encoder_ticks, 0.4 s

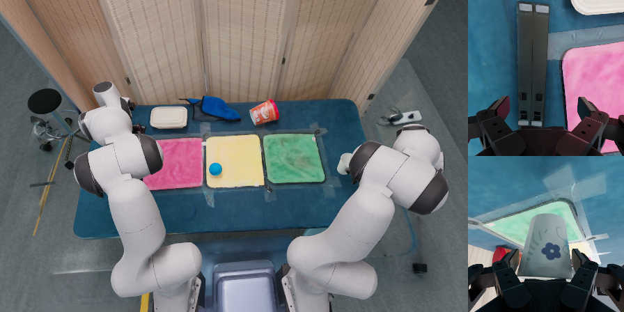R joints -25 24 -23 -121 57 102 -13, 452 -481 143, 32 72 -61, -91 41 -1, 67. L joints 15 32 8 -100 -6 132 -14, 614 504 126, 0 0 -100, -9 -100 0, 85. Camera -138 36 1228, 50 -1 -86, -1 -100 0
1765,2316,1789,676,2697,3212,1900,67,2220,2410,2140,908,1985,3545,1887,85

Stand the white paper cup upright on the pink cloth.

1821,2258,1819,600,2703,3283,1923,67,2220,2410,2140,908,1985,3545,1887,85
